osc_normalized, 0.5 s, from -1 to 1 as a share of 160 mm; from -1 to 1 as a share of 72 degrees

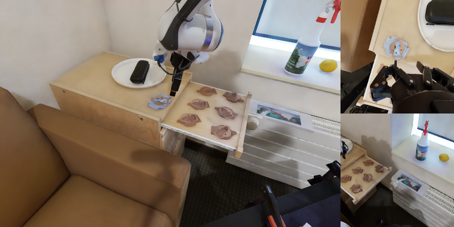R 654 243 40, 8 15 -99, 94 -35 2, 72. Camera 45 432 492, 70 -21 -68, -24 -97 5

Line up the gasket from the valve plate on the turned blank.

[-0.108, 0.366, -0.103, -0.101, 0.046, 0.014, -0.62]
